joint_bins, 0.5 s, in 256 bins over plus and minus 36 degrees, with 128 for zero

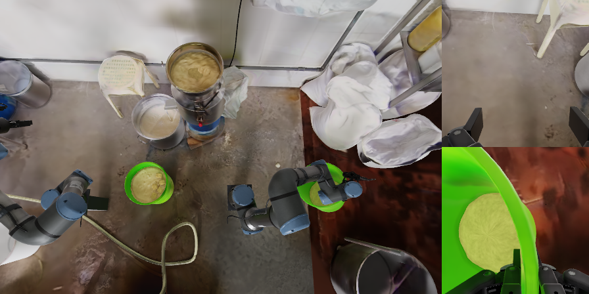R joints -165 -105 -115 -29 89 -58, 17 -1144 398, 7 -37 -93, -33 -89 32, 12. L joints -44 -54 -111 -84 71 40, 374 595 696, 47 2 -88, 3 -100 0, 88. Camera -100 -391 1772, 28 -1 -96, -3 -100 1

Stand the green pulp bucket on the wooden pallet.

121 124 133 127 131 121 0 128 128 128 128 128 128 255
